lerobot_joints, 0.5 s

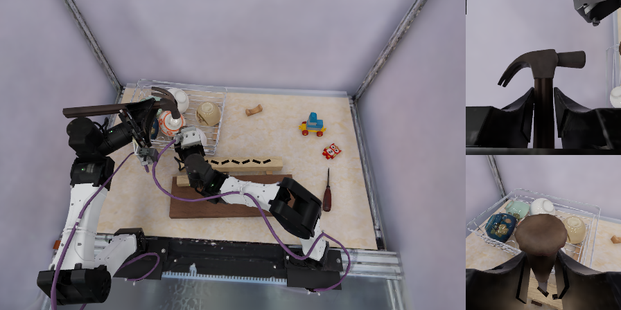R joints 66 114 78 37 44 -2, 345 151 242, 93 36 0, 36 -93 -1, 30. L joints 6 57 58 1 59 88, 331 214 417, 60 -80 1, 0 -1 -100, 27. Camera -98 -30 987, 46 2 -89, 5 -100 0
{"right_j1.pos": 65.6, "right_j2.pos": 114.4, "right_j3.pos": 78.0, "right_j4.pos": 37.4, "right_j5.pos": 44.4, "right_j6.pos": -1.7, "right_grip.pos": 34, "left_j1.pos": 5.6, "left_j2.pos": 56.9, "left_j3.pos": 57.7, "left_j4.pos": 1.2, "left_j5.pos": 58.6, "left_j6.pos": 88.5, "left_grip.pos": 31}

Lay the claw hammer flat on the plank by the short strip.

{"right_j1.pos": 65.5, "right_j2.pos": 116.5, "right_j3.pos": 77.8, "right_j4.pos": 38.8, "right_j5.pos": 44.4, "right_j6.pos": -2.0, "right_grip.pos": 0, "left_j1.pos": 5.1, "left_j2.pos": 56.8, "left_j3.pos": 59.2, "left_j4.pos": -1.4, "left_j5.pos": 58.3, "left_j6.pos": 88.4, "left_grip.pos": 0}
